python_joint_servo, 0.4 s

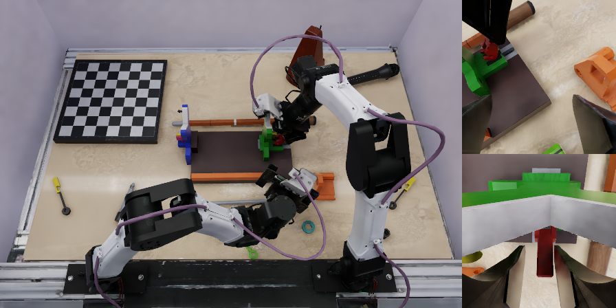R joints 15 114 91 -61 -26 -76, 371 -161 74, -3 45 -89, 100 3 -2, 31. L joints -77 124 63 45 -49 1, 247 -157 65, 88 -43 -18, -47 -85 -23, 86. Camera -165 -13 957, 48 1 -88, 0 -100 -1
right.servo_j([0.256, 1.996, 1.594, -1.063, -0.462, -1.318])
right.gripper.move(0.031)
left.servo_j([-1.335, 2.162, 1.096, 0.789, -0.851, 0.024])
left.gripper.move(0.086)

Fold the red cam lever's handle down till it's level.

right.servo_j([0.257, 1.996, 1.601, -1.053, -0.412, -1.284])
right.gripper.move(0.032)
left.gripper.move(0.087)
